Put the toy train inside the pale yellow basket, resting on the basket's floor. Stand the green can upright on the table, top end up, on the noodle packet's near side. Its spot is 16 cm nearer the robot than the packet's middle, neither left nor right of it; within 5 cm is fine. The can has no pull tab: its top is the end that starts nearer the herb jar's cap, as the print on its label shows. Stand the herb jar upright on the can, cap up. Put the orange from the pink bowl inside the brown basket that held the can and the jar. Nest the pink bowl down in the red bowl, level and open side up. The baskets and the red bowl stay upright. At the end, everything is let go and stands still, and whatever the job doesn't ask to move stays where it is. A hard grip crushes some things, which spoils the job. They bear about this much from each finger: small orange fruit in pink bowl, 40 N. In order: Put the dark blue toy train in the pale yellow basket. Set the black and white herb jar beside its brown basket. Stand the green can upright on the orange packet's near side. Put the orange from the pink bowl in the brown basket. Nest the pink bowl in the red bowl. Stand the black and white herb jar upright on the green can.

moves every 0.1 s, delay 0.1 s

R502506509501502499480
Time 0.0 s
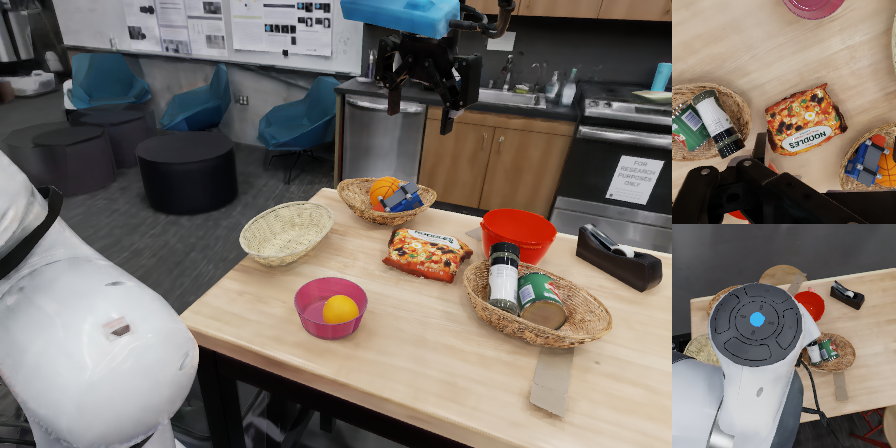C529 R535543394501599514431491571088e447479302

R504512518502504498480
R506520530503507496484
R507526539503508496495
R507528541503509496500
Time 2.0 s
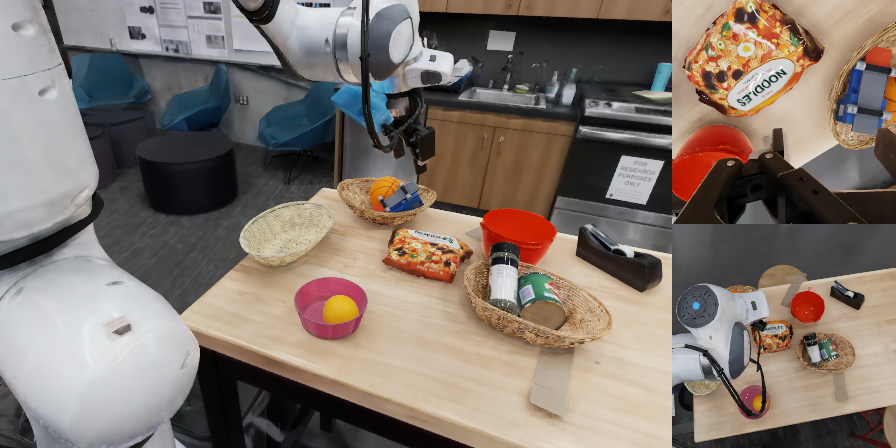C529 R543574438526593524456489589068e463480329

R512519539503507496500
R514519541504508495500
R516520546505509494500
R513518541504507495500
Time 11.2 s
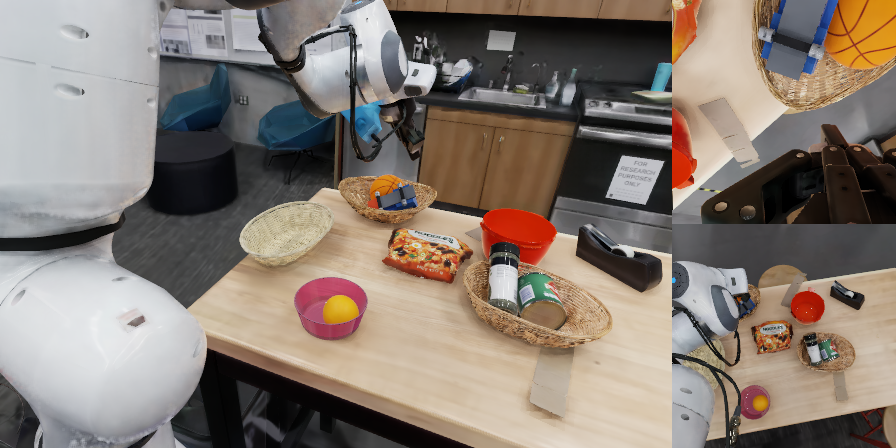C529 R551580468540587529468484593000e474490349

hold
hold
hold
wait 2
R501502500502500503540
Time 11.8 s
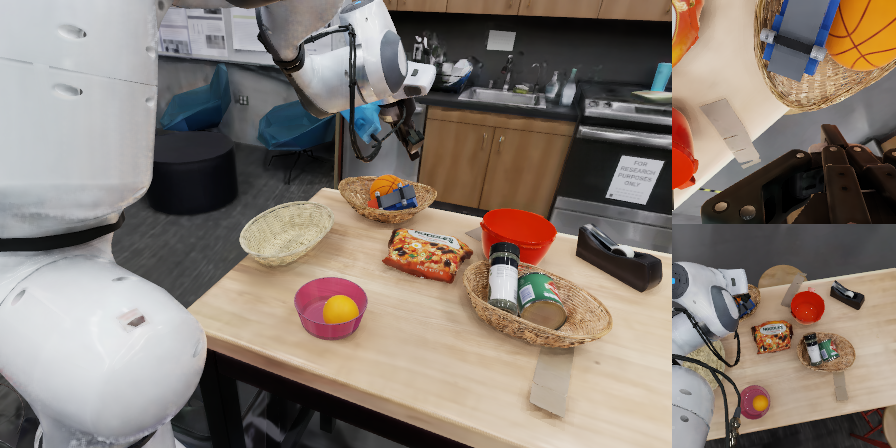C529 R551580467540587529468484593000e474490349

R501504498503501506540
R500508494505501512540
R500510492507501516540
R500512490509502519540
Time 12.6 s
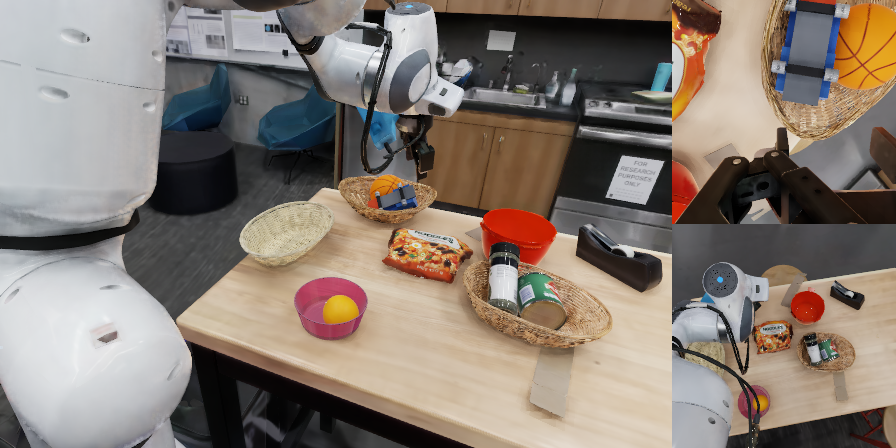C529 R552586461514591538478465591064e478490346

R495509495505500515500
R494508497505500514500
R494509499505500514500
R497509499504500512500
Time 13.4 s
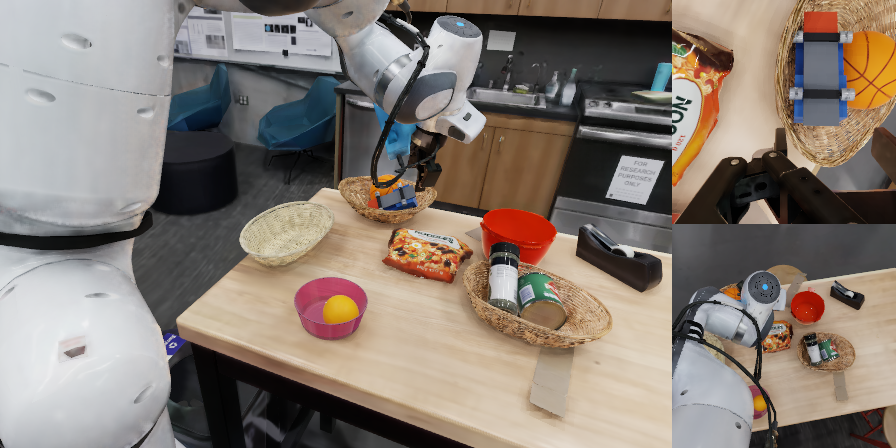C529 R550589457497590544486456589064e481490343

R503502507
R503502507
R503502507
R503502507
R503502507
R503502507
R503502507
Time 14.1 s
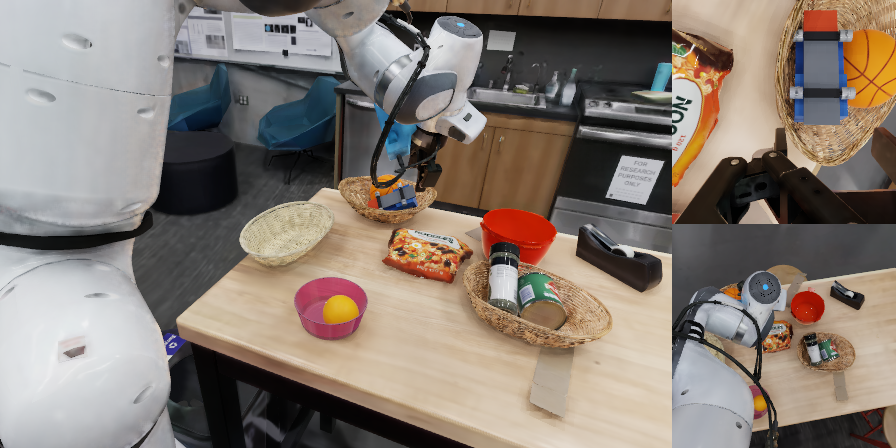C529 R550589457498590544487456589064e482490343

R503502506
R504501504
R504500502
R503499501
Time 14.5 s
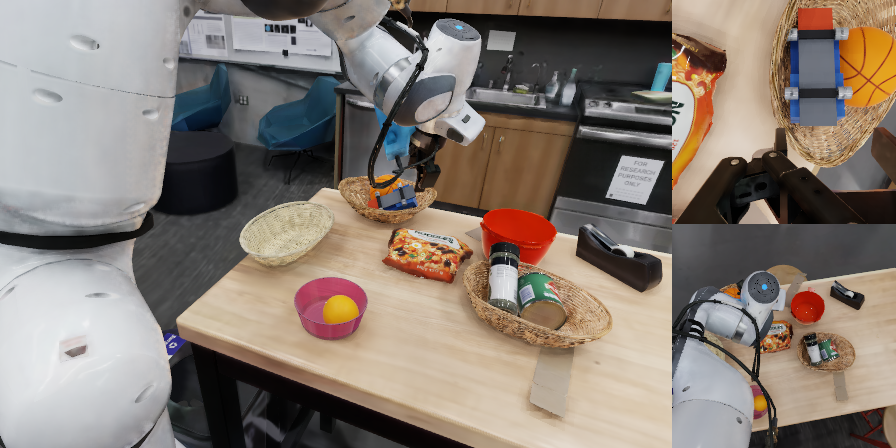C529 R551590459498589545489455589064e482491344

hold
hold
hold
R498500499
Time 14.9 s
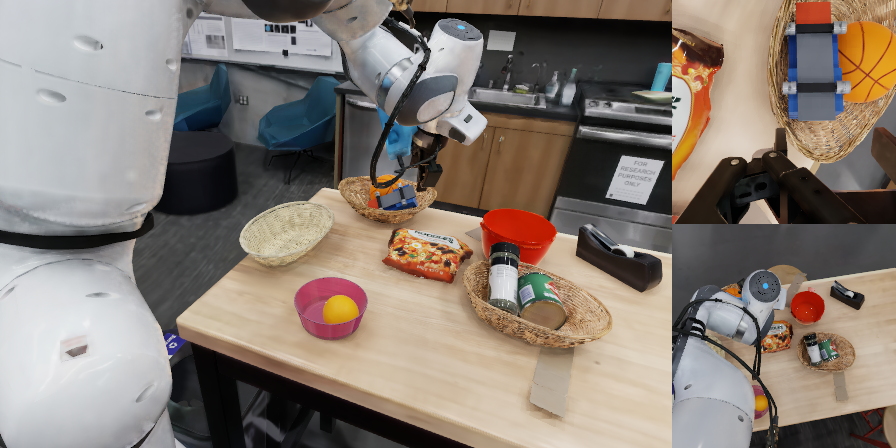C529 R551589459498589545489455589064e483491344

R499500499
R499500498
R499500498
R499500498
R498500499
R498500499
R498500499
R498500499
R499500499
R497510501501498501500
R497518504503498502500
R497519504503497501500
R498522506502498500500
R500520508502498499500
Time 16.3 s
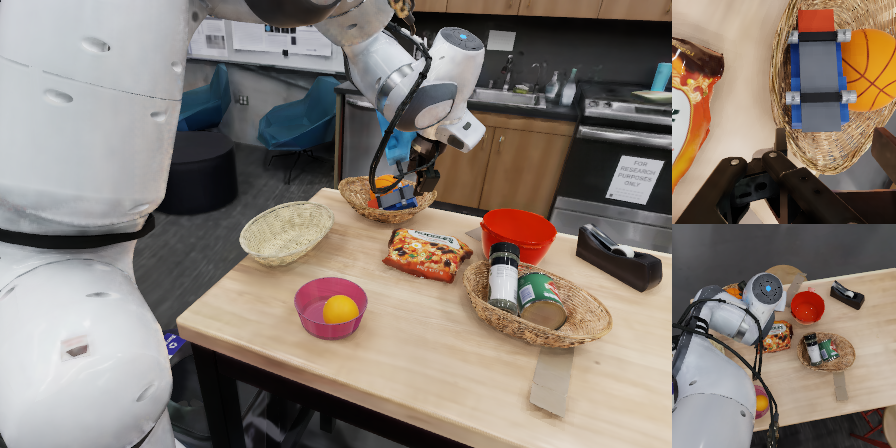C529 R550594459495589546489454588064e484492345

R501518510503499498500
R502515511503499498500
R503511509503499497500
R503509509502499497500
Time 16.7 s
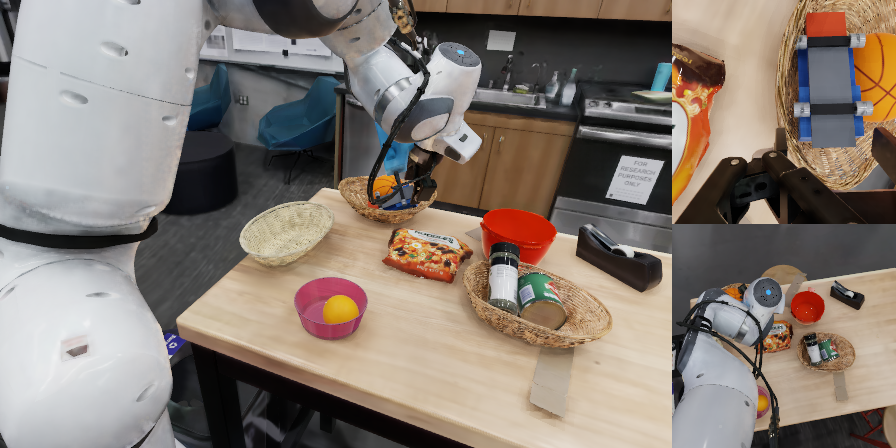C529 R549598461494589546489453588064e486494347

R504507509502499497500
R503508510502499498500
R504509511502499498500
R505508511502499497500
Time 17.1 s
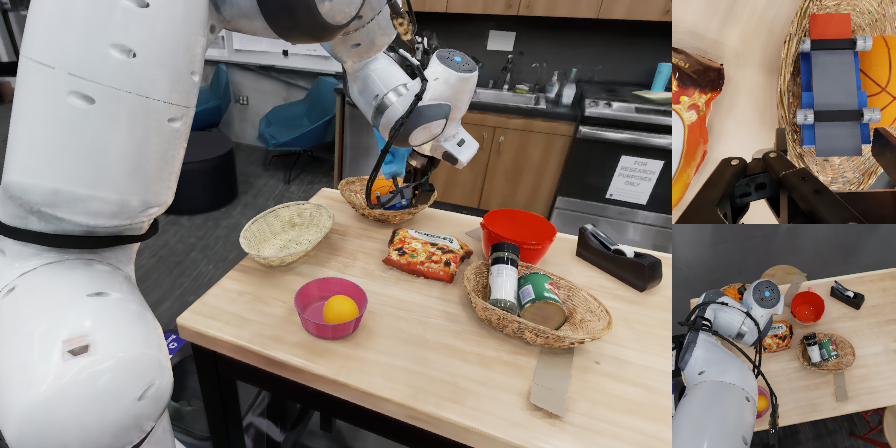C529 R549601461494589546489454588064e487495348

R506506510503499497500
R506503509502499497500
R505502507502499498460
R505500507502499498460
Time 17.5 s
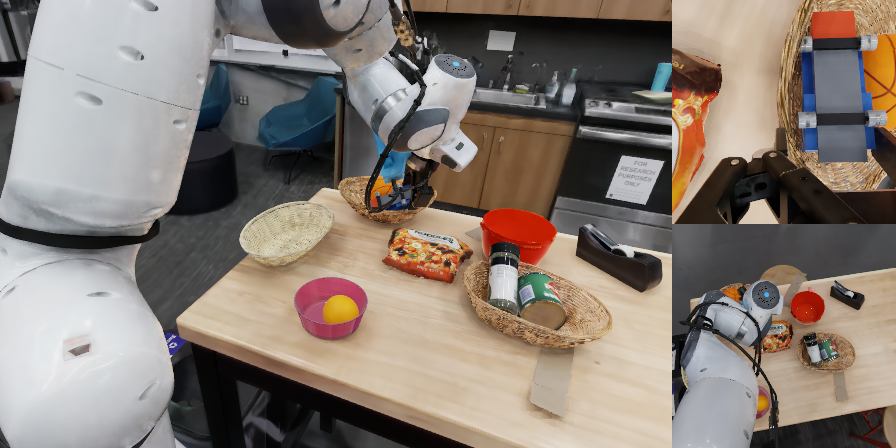C529 R549602462494588546489453588060e487495349

R505500506502499498460
R504502504502499498460
R503503503501499498460
R503502502501500499460
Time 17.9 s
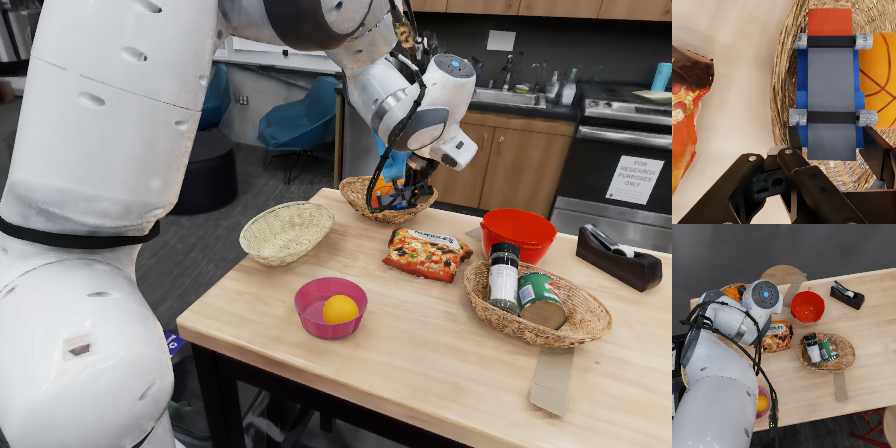C529 R550601464496588547487452587048e487496349

R502502501500500500460
R501502500
R501502500
R501502499
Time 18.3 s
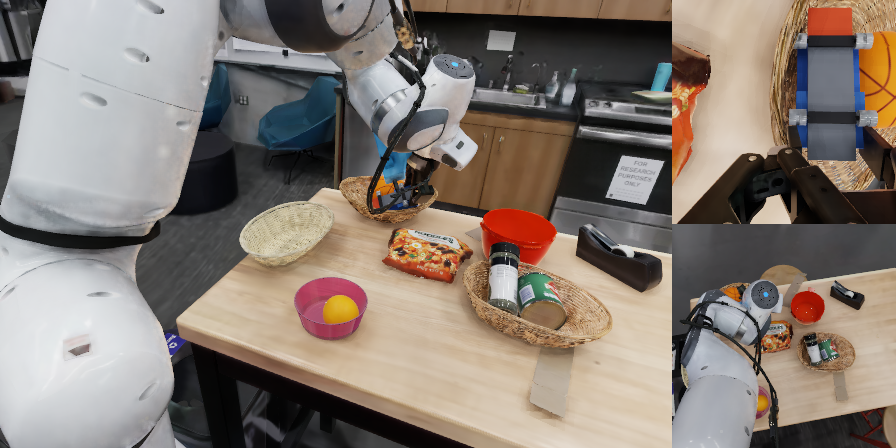C529 R550602464496588548487452587048e488496349

R501502499
R501502499
R500502499
R500502499
R500502499
R500502499
R500501498
R500501498
R500501498
R500491498
R499482497
R499466497
R498451496
R496437494
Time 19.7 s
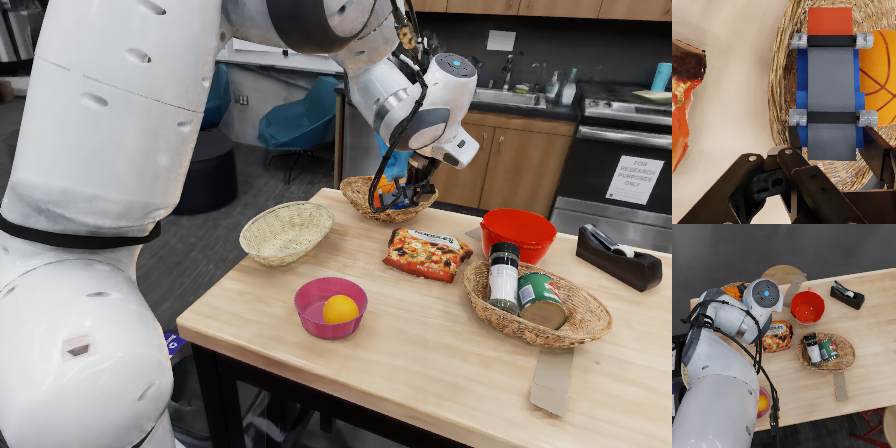C529 R551599465496587549487451586048e487495349

R494430491
R487432488496499501490
R480437485494496502490
R467455482489491503490
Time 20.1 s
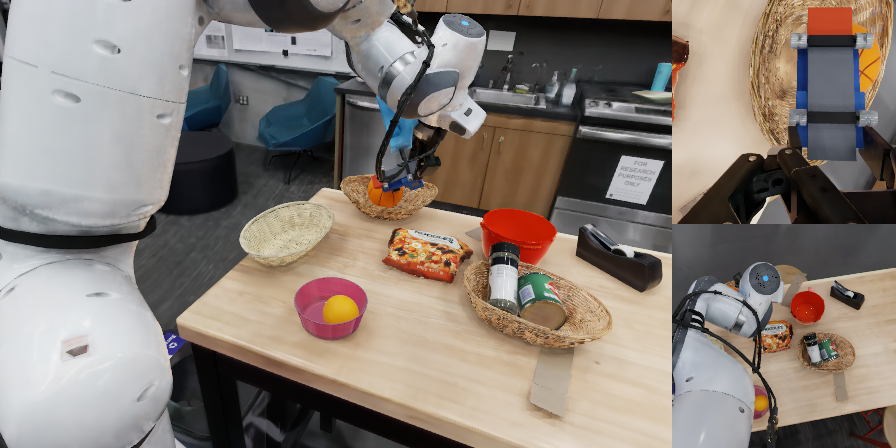C529 R550582465494588548484452586048e483492345

R457470479485487504490
R465482483488490503490
R461490484487489503490
R458494484485486504490
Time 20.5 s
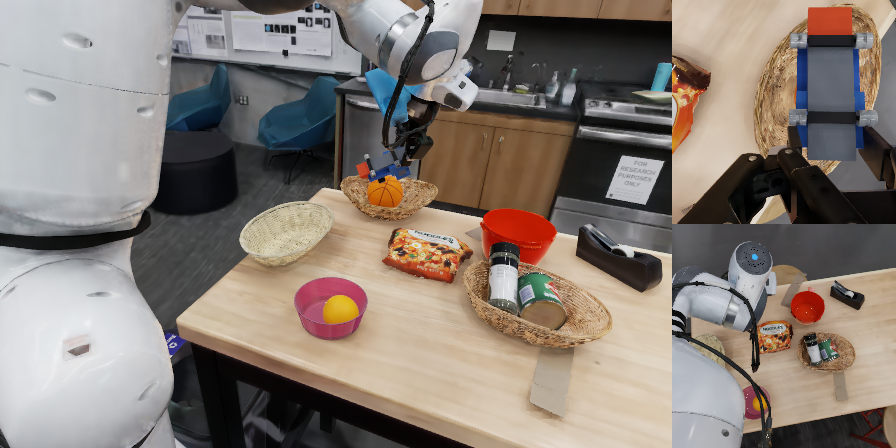C529 R540578461485592537474460588048e480490344

R465494486487489503490
R462494487487487503490
R460497487486485503490
R467497489488487503490
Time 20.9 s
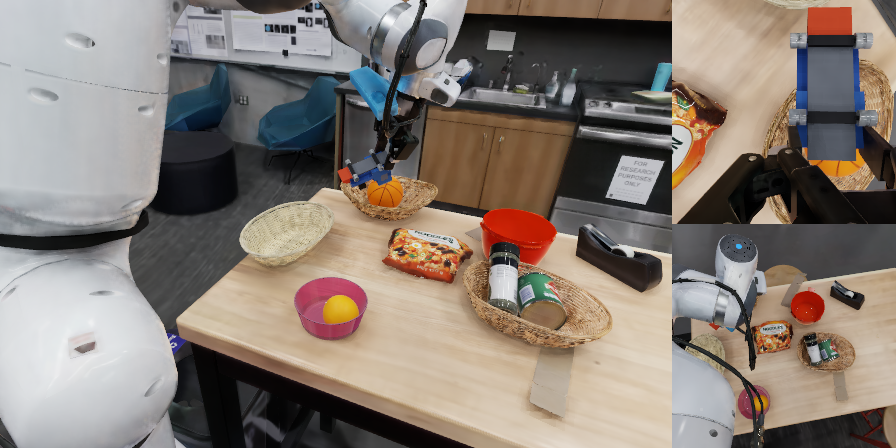C529 R529580457477595522463470588048e479490345

R465498489487485503490
R462500488486484503490
R469498489488486502490
R466499490487485502490
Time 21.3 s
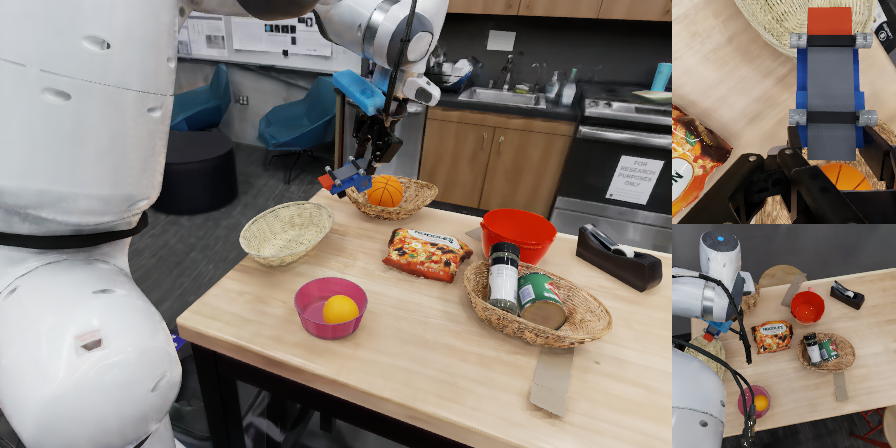C529 R518582455471596507451479585048e479491348

R463500488486483503490
R470497489488486502490
R467499490487485502490
R464501488486484502490
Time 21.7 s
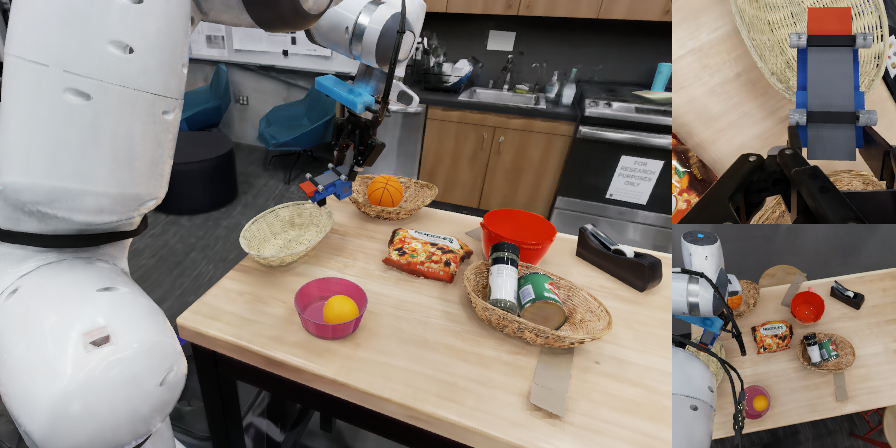C529 R508585452468594492440486579048e480493352

R470499489488486502490
R468502489487485502490
R467505488486484502490
R472503489488486501490
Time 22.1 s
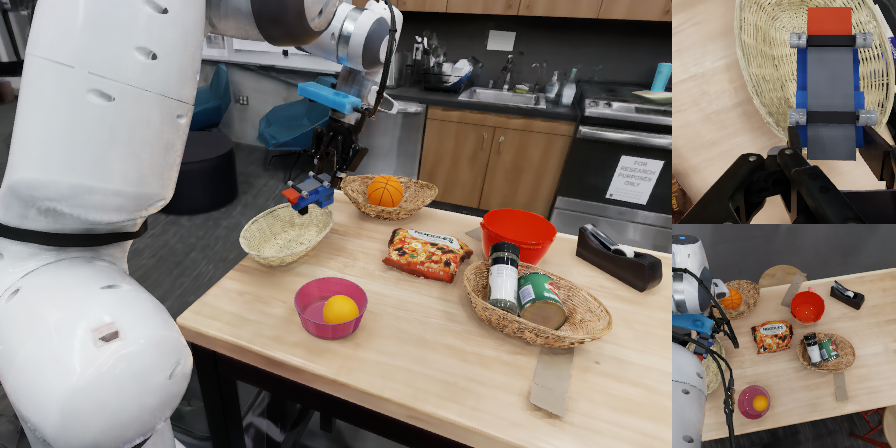C529 R498589449467591476429492570048e480496356

R473511491489486501490
R475517492489485500490
R481514492491488499490
R488517495494491498490
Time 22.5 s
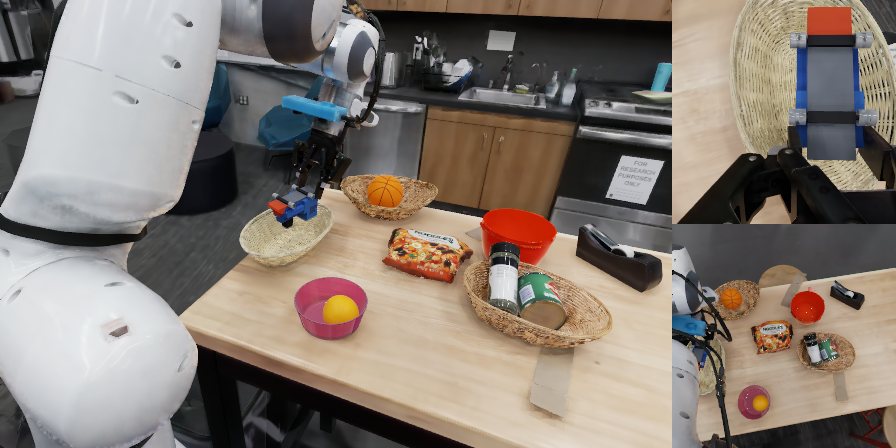C529 R490597447469588464420496560048e480500361

R494516497496494498490
R499515498498495497490
R502510499499497497490
R502508500500498497490
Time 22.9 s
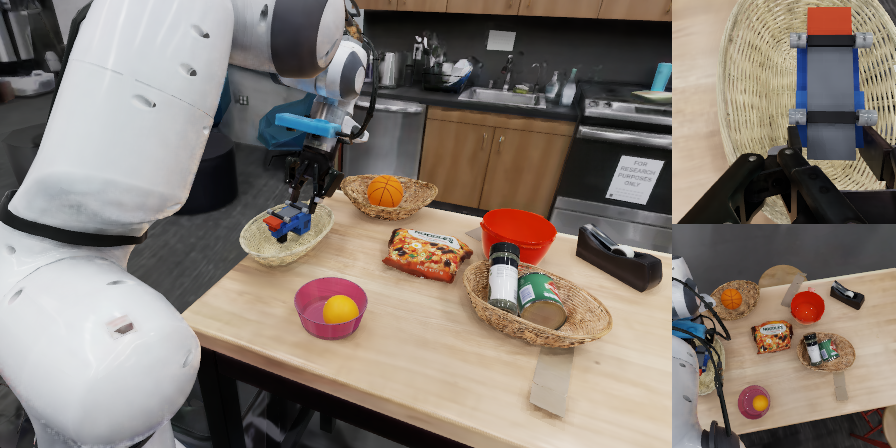C529 R488605447470587460417498556048e481503364

R501506499500498497490
R501506499500498497490
R501509498500498497490
R501510498499499496490
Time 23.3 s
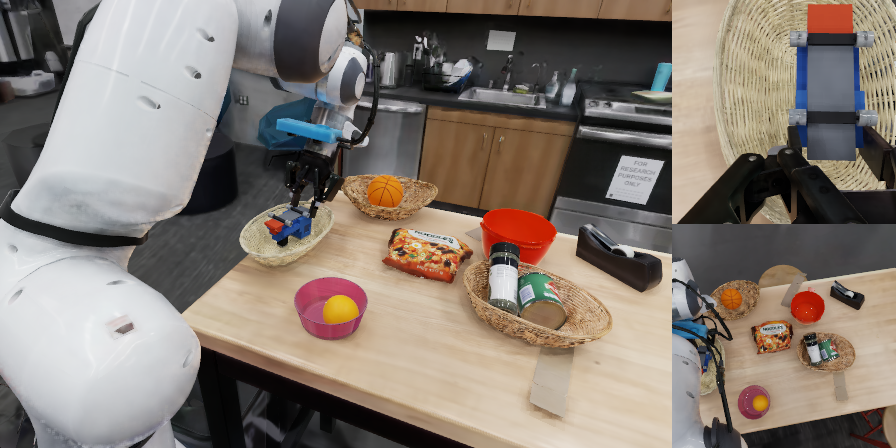C529 R488606447470587460417497556048e481504365

R499505495498500498490
R496499492496502499490
R496498492496502499490
R496498492496502499490
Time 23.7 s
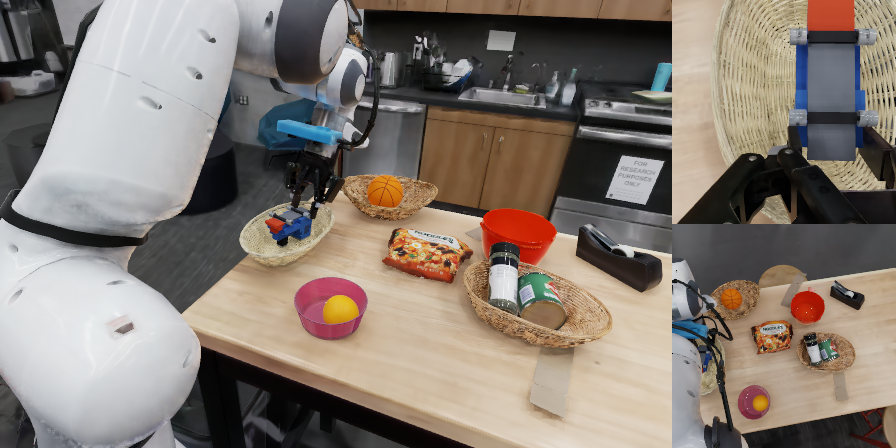C529 R489606448470587461417497556048e482505365

R496498492496502499534
R496498492496502499534
R496498492496502499534
R497496493496502498525
